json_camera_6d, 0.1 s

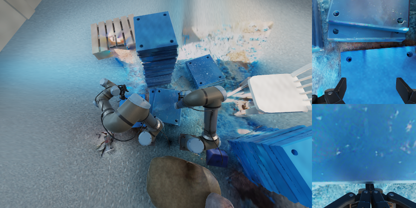R 388 -21 1276, 7 30 95, 17 -94 28, 1. L -326 -100 1020, 39 29 87, -3 95 -30, 88. Camera 1317, -6 -30 -95
{"right": {"position": [0.388, -0.021, 1.276], "rotation": [-0.983, -0.145, 0.116, 0.173, -0.943, 0.284], "gripper": 0.001}, "left": {"position": [-0.326, -0.100, 1.020], "rotation": [0.918, -0.092, -0.385, -0.030, 0.953, -0.300], "gripper": 0.088}}

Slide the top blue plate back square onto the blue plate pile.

{"right": {"position": [0.380, -0.024, 1.278], "rotation": [-0.985, -0.136, 0.104, 0.160, -0.945, 0.284], "gripper": 0.000}, "left": {"position": [-0.326, -0.100, 1.019], "rotation": [0.918, -0.091, -0.387, -0.032, 0.953, -0.300], "gripper": 0.088}}
